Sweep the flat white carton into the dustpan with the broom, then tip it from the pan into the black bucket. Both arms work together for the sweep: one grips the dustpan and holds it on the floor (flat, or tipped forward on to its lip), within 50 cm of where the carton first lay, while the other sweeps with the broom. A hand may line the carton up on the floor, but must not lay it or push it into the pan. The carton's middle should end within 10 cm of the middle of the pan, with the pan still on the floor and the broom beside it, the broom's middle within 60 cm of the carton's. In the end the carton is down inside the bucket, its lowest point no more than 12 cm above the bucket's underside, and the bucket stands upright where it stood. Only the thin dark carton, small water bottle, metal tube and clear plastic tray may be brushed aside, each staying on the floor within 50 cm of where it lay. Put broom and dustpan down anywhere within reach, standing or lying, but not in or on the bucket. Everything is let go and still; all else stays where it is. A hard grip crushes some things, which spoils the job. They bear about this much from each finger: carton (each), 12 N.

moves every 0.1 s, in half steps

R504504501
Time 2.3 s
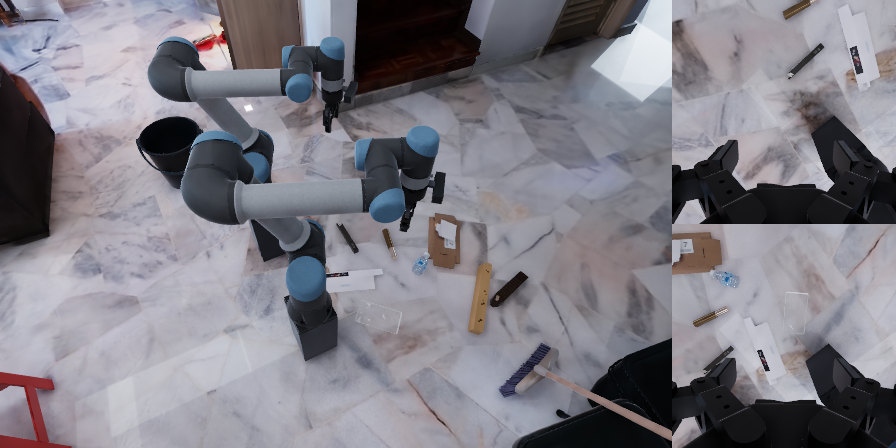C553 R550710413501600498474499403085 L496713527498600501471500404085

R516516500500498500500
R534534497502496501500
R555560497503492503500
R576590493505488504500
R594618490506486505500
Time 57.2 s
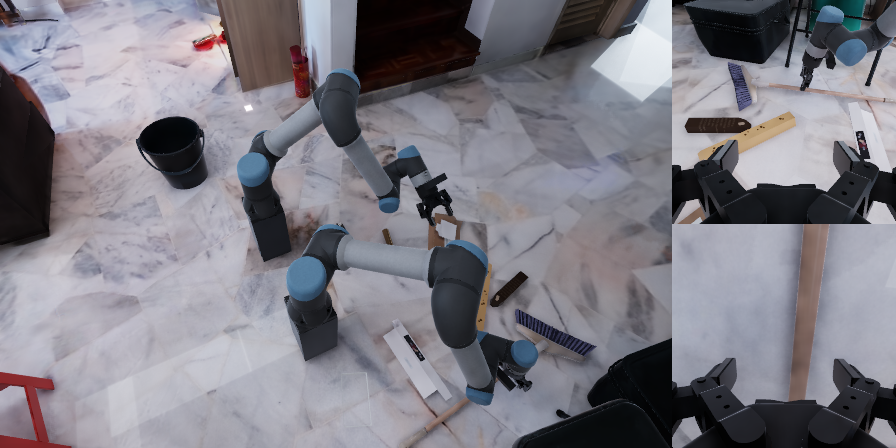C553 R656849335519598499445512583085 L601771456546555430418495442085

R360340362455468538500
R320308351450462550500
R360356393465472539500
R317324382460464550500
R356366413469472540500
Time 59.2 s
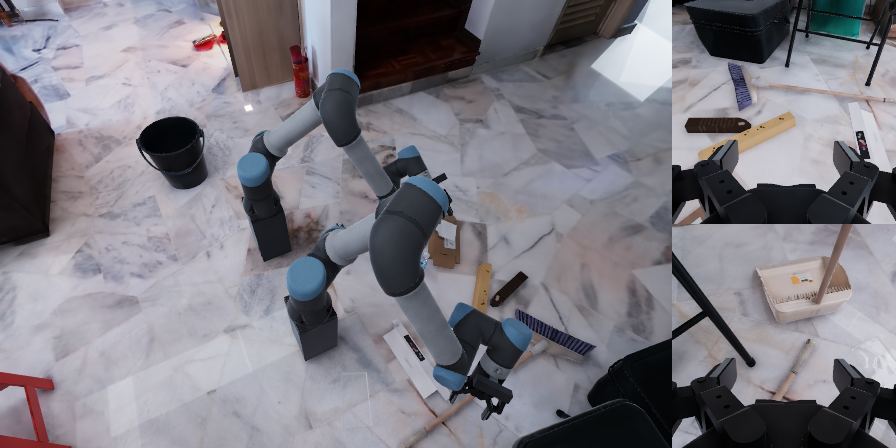C553 R590784297469582452411493545085 L601771456546555430418495442085

hold
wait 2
R485476477494500500500
R437412423478504508500
R368330365457508516500
R376342377460508516500
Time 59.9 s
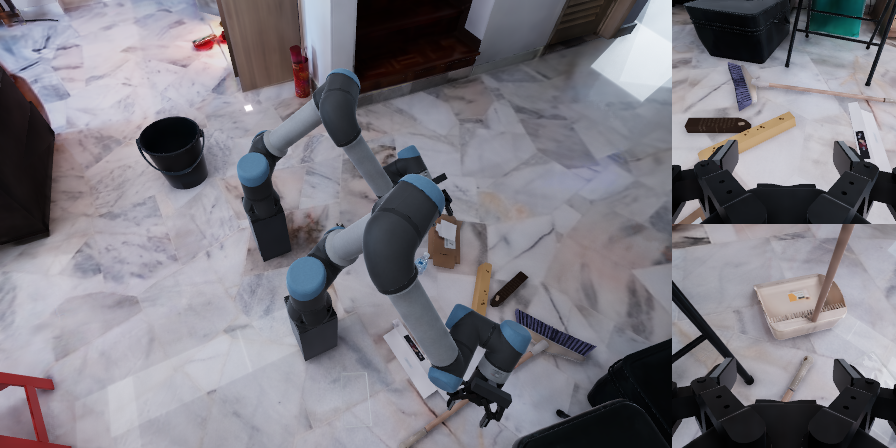C553 R584776290466577446412494547085 L601771456546555430418495442085

R322288358448514524500
R361338398459512521500
R334314402455516525500
R349336425462516523500
R383376446472512518500
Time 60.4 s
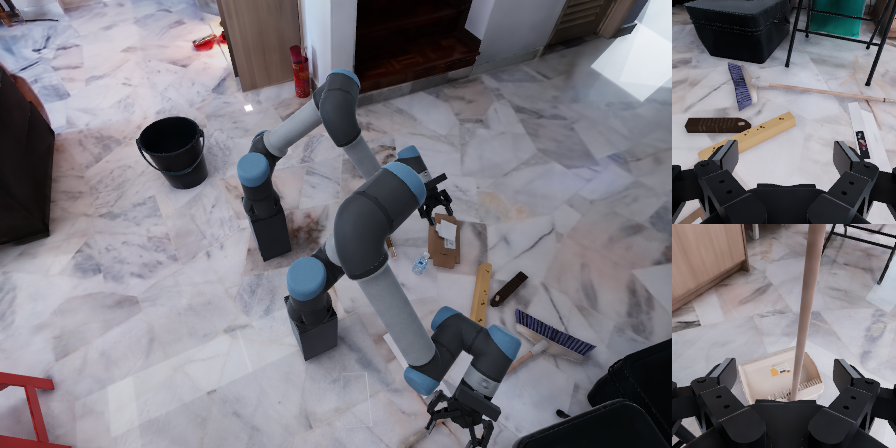C553 R560749273454559433416496554085 L601771456546555430418495442085

R422418468481508513500
R456454484491506508500
R480478493495502503500
R491490498
R496496499
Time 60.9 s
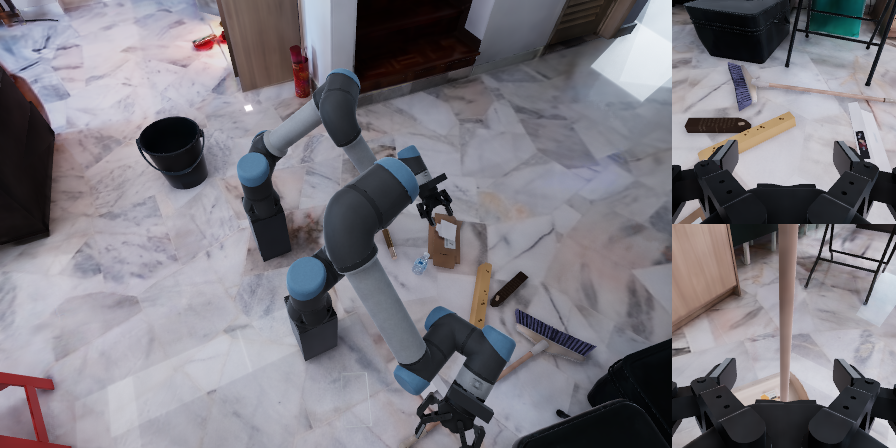C553 R553741270450553431418496557085 L601771456546555430418495442085

hold
hold
hold
hold
R496510492
R481528466
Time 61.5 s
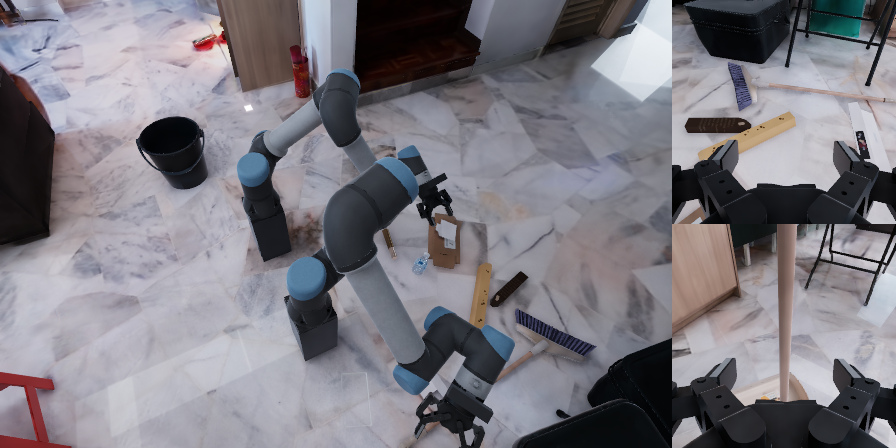C553 R552741269450552431418496557085 L601771456546555430418495442085

R460550435503502500500
R438570412
R426578404
R432572416
R448554441
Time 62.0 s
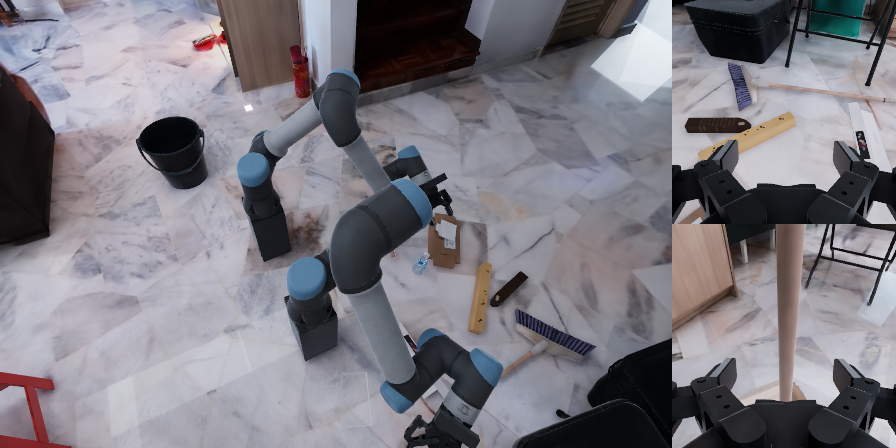C553 R544749258450553432418496557085 L601771456546555430418495442085

R467536465
R481522482
R492514491
R497510497
R500510500
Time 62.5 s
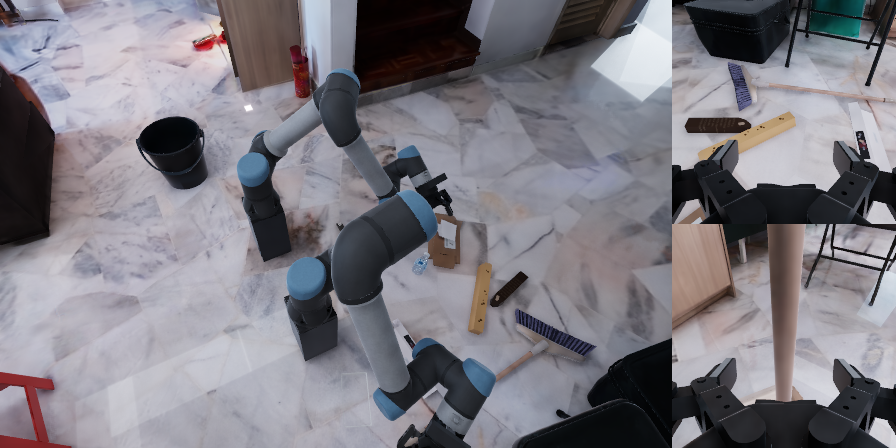C553 R541752254449553432418496557085 L601771456546555430418495442085

R500508500
R500506500
hold
hold
hold
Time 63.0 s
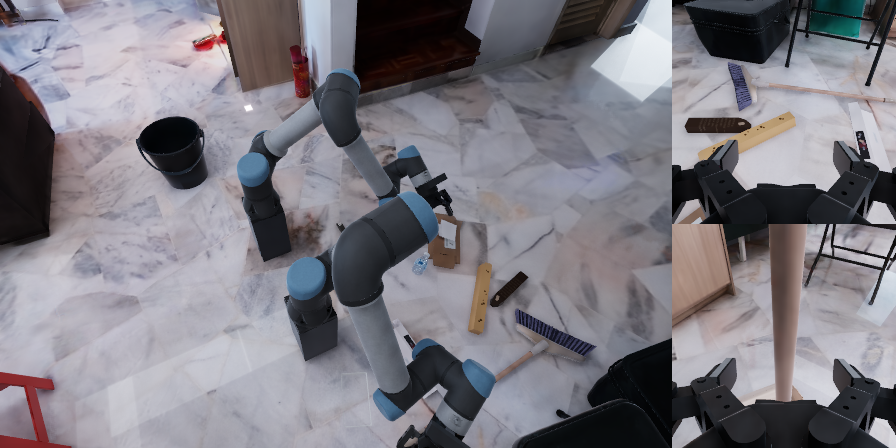C553 R541753254449553432418495557085 L601771456546555430418495442085

R502498501497500500460
R502498501497500500460
R500498500497500500460
hold
R500498500500500500460
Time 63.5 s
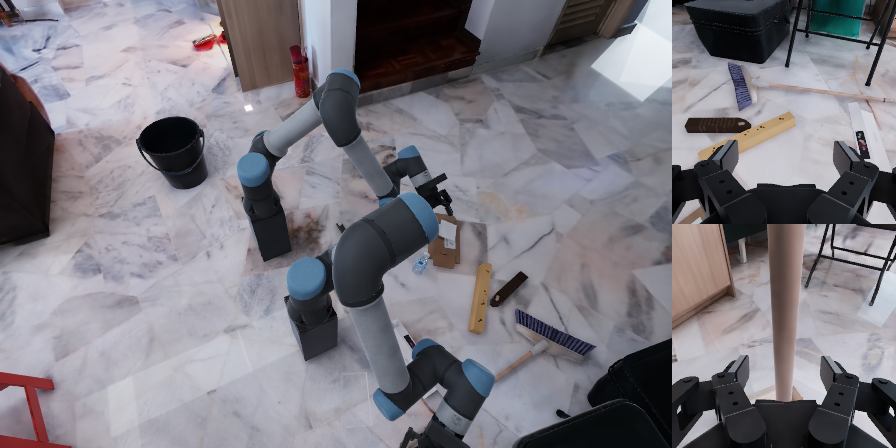C553 R541753254449553432418496557056 L601771456546555430418495442085

R502500501500500500460
R502500501500500500460
R502500501500500500460
R500500500500500500460
R500500500500500500469
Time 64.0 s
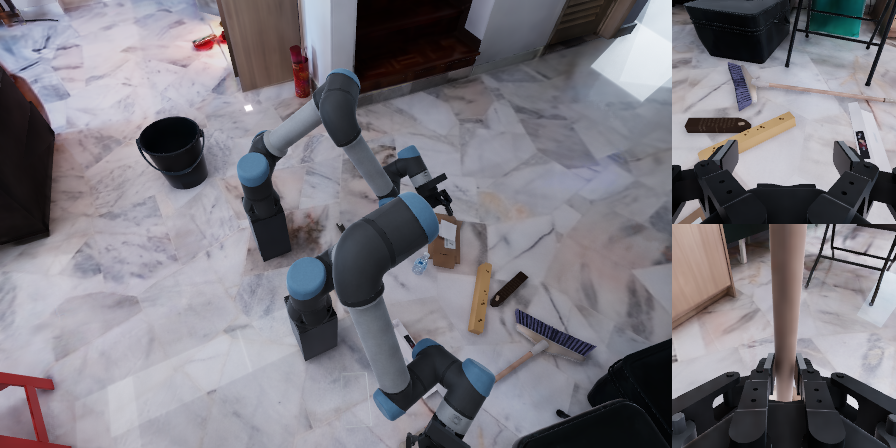C553 R541753254449552432418496557017 L601771456546555430418495442085

R500500500500500500483
R500500500500500500484
R500500500500500500484
R500500500500500500484
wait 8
R509486511500498500490
R535448540500492500490
R564394585500482500490
R589338640500472500490
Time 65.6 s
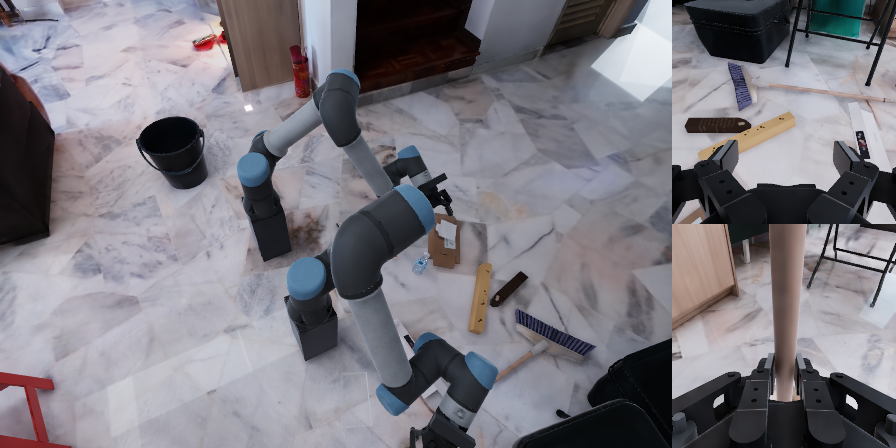C553 R545748259451553430416495555016 L601771456546555430418495442085

R575356626500474500490
R574330664500468500490
R558320692498464499490
R542354658498472499490
R526354674498470499490
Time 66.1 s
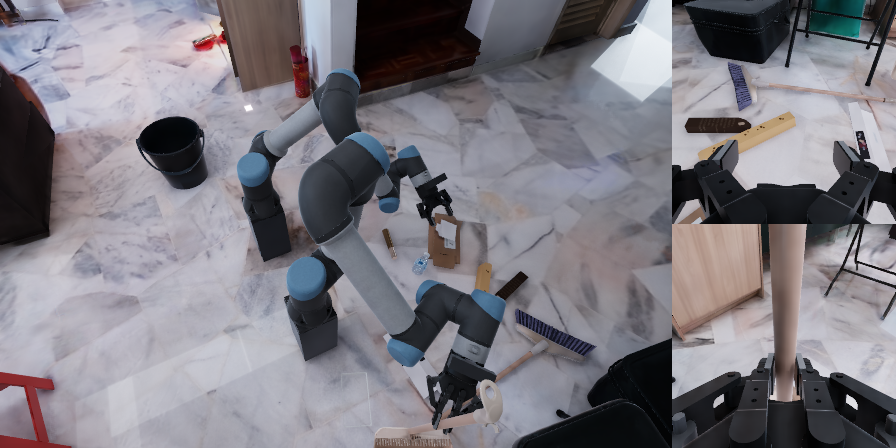C553 R556724283463553423409495540016 L601771456546555430418495442085

R508370664498472499490
R499392641498476499490
R496422601498482499490
R494452563498488499490
R496472533498494499490
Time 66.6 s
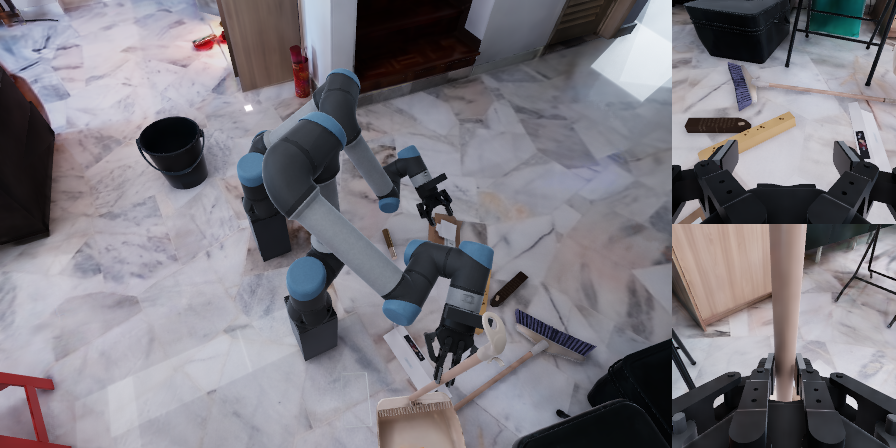C553 R557710301472553420405495530016 L601771456546555430418495442085

R497484516
R496490507
R497492503
R499494502
hold
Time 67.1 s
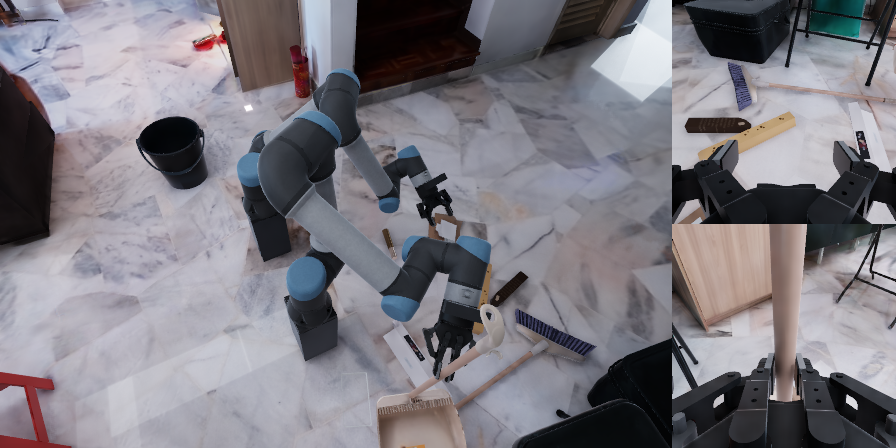C553 R556708303473553419404496529016 L601771456546555430418495442085

hold
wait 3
R510500503500498500490
R533500517500492500490
R570500541500482500490
R616502574500470500490
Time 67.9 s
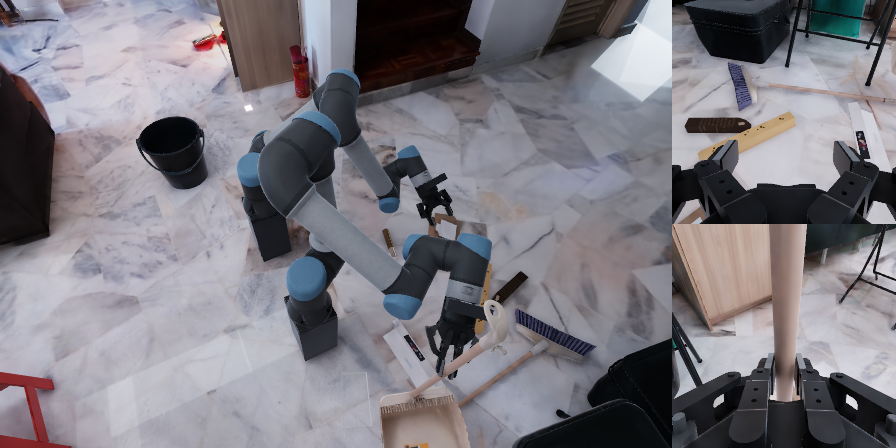C553 R560708305476552418404496526016 L601771456546555430418495442085

R659502613500458500490
R695504656500446500490
R661504635500456500490
R675506674500448500490
R685510715500442500490
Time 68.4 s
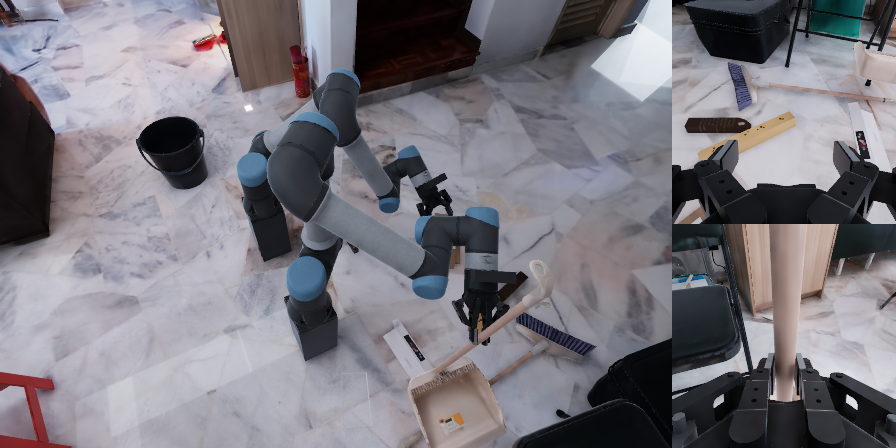C553 R584708325496552415400496503016 L601771456546555430418495442085

R648510682500452500490
R656514731500444500490
R612512678500458500490
R619516731500450500490
R618522782500442500490
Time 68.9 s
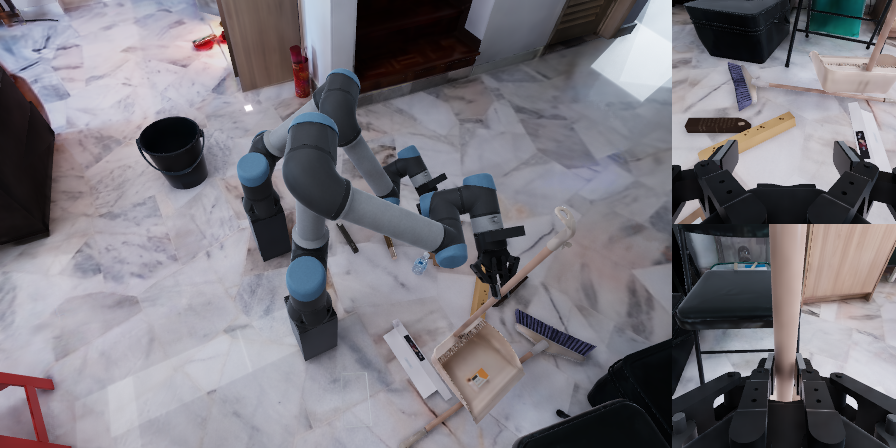C553 R606710355518552417403496476016 L601771456546555430418495442085

R593518738500452500490
R583524781500444500490
R554518710499460502490
R546524747499454502490
R531528774500450500490
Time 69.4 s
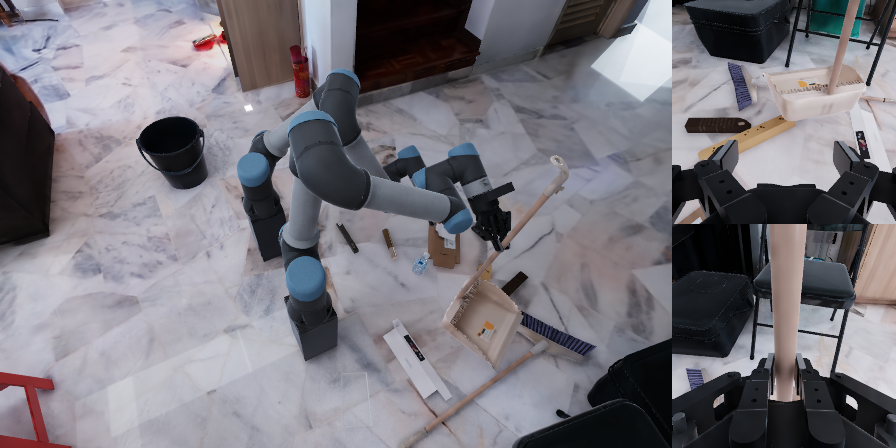C553 R617713393539552424412496452016 L601771456546555430418495442085

R521524724500460500490
R508526739502458501490
R493526729502460501490
R486524713500462500490
R484522675500470500490
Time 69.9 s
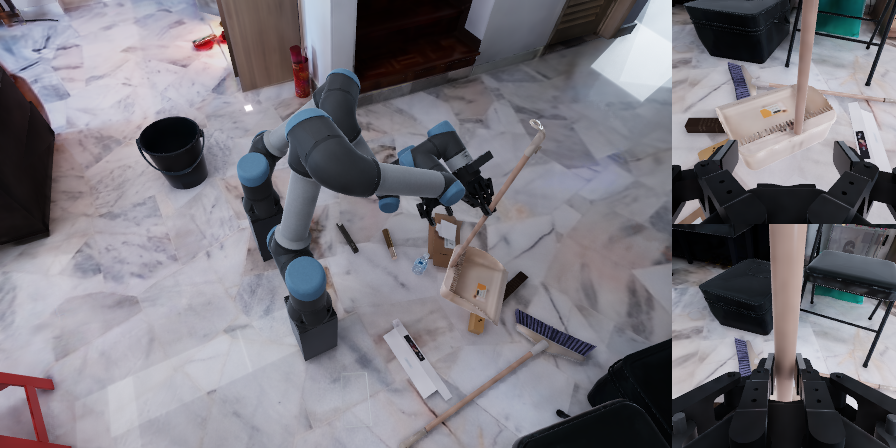C553 R618716428554552434425496434016 L601771456546555430418495442085

R486516619500480500490
R492510572500488500490
R498506537500494500490
R500504518
R501504508
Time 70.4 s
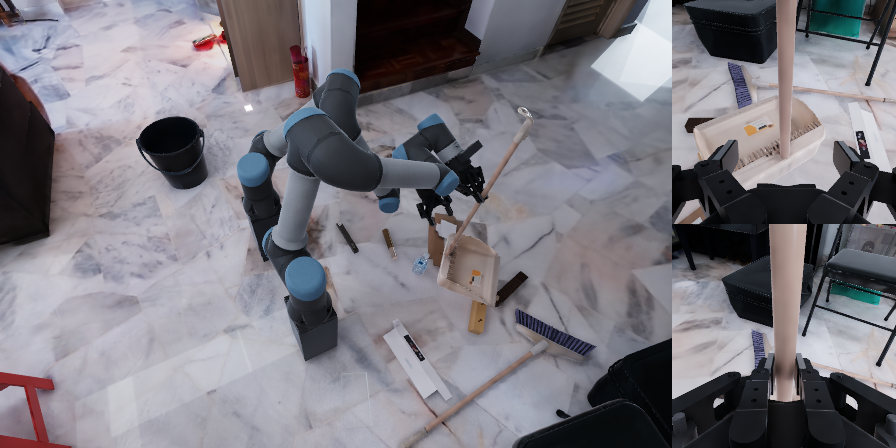C553 R617717439559552438429496429016 L601771456546555430418495442085

R502504504
R503504503
hold
hold
hold
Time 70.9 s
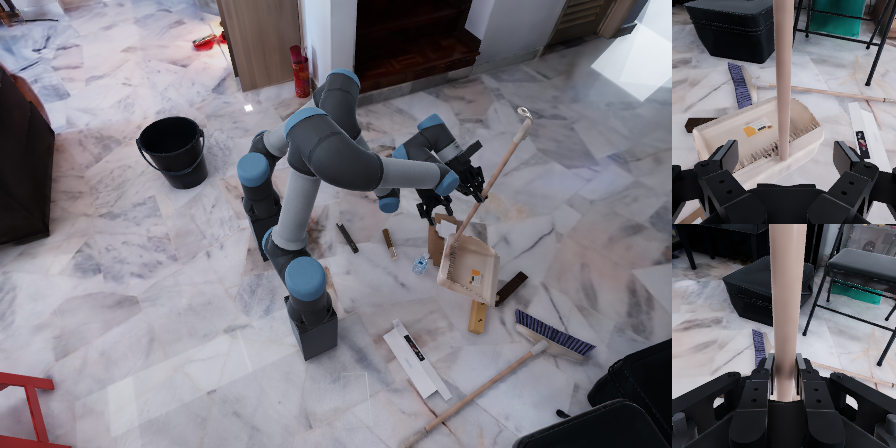C553 R617718440559552438429496429016 L602771456546555430418495442085

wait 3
L526524469
L566574412500502500500
L586600382
L574590393
L553568422
L529542454
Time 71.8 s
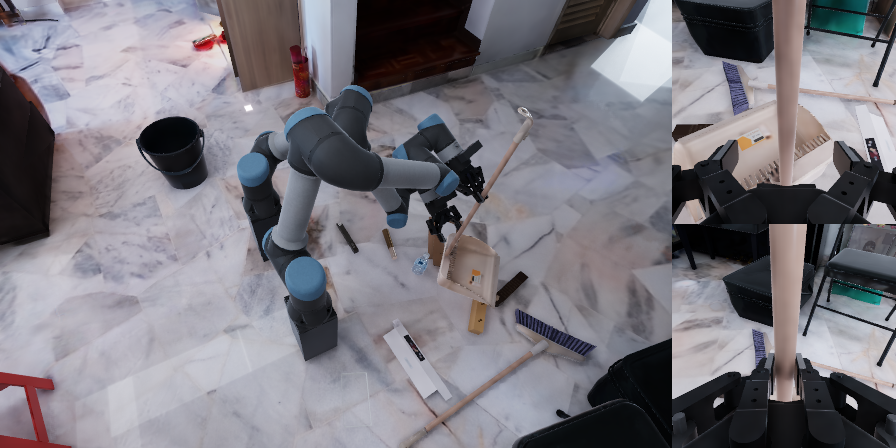C553 R617718440559552438429496429016 L611781444546555430418495443085

L513522475
L506512487
L502508494
L500506497
hold
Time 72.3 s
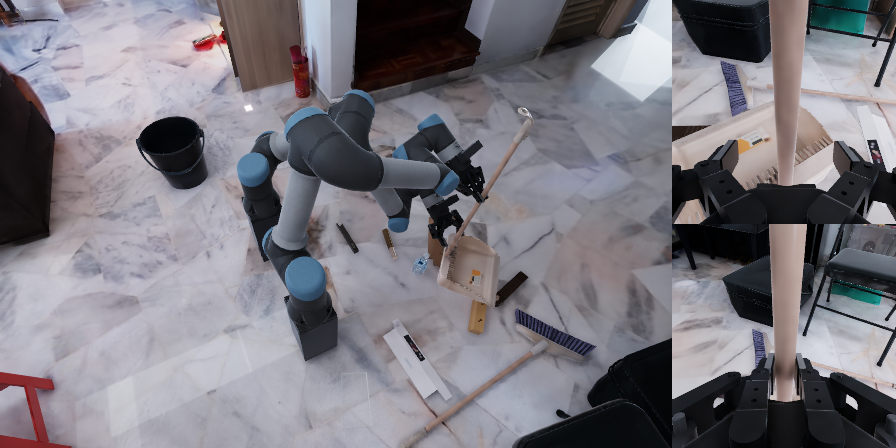C553 R617718440559552438429496429016 L612783441545555430418495443085

hold
hold
hold
L499498502500502500460
L499498502500502500460
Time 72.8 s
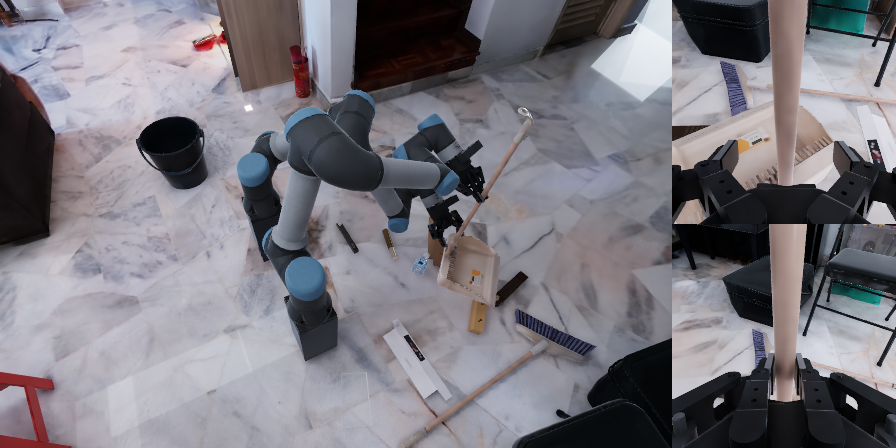C553 R617718440559552438429496429016 L612783441545555430418495443085

L499498502500502500460
hold
L502498501500500500460
L502498501500500500460
L502496501500498500460
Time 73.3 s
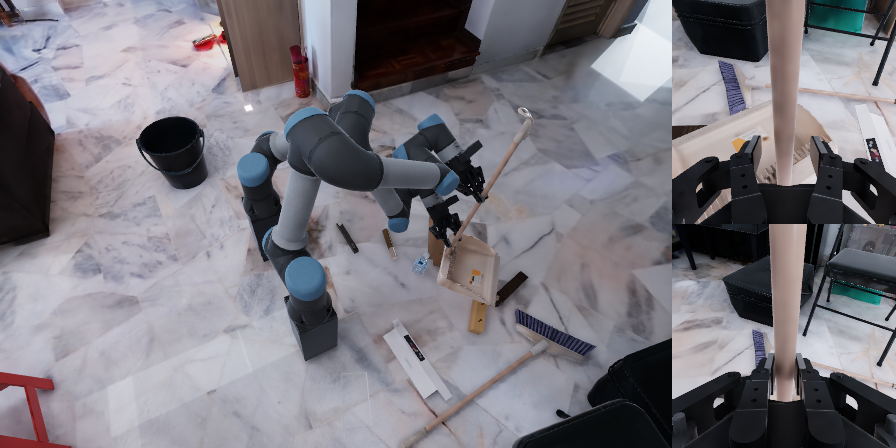C553 R617718440559552438429496429016 L612784441545555429417495444040

L502496501500498500460
L503496500500500500464
L503496500500500500478
L500498500500500500483
L500498500500500500483
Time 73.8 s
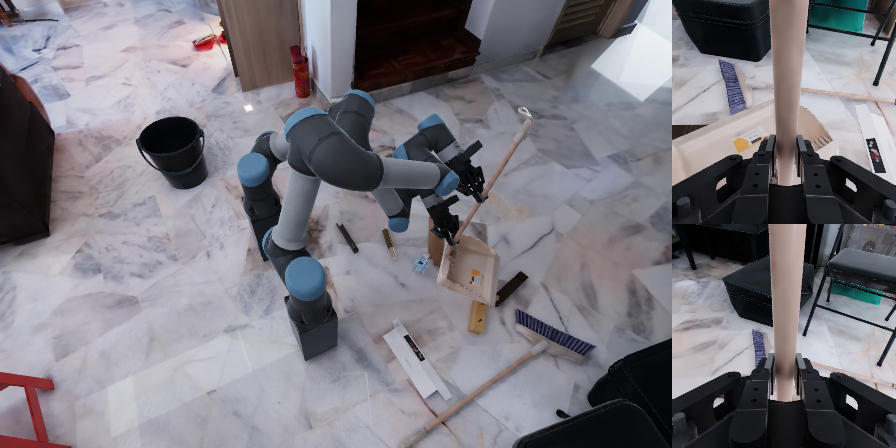C553 R617718440559552438429496429016 L612784441545555429418495444017

L500498500500500500483
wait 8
R499500502499500502540
R499500502499500502540
R500500500499500502540
R500500500500500500540
